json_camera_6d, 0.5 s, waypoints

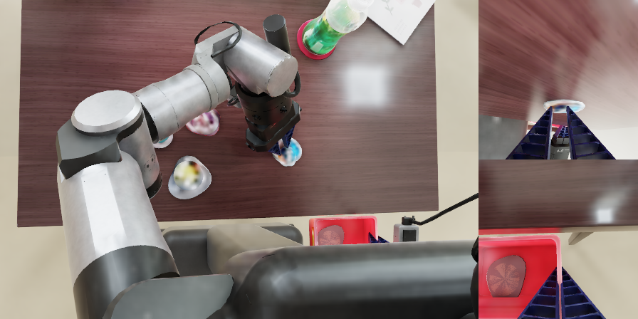R 302 173 959, -18 -47 87, 98 -2 19, 5. L 89 -24 887, 21 44 88, 71 -68 17, 22. Camera 865, 18 -6 -98
{"right": {"position": [0.302, 0.173, 0.959], "rotation": [0.072, -0.883, -0.463, 0.982, -0.018, 0.189], "gripper": 0.005}, "left": {"position": [0.089, -0.024, 0.887], "rotation": [-0.673, -0.586, 0.452, 0.710, -0.683, 0.171], "gripper": 0.022}}

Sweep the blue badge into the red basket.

{"right": {"position": [0.302, 0.173, 0.959], "rotation": [0.065, -0.883, -0.465, 0.982, -0.028, 0.189], "gripper": 0.000}, "left": {"position": [0.107, -0.004, 0.889], "rotation": [-0.684, -0.575, 0.450, 0.697, -0.696, 0.171], "gripper": 0.022}}
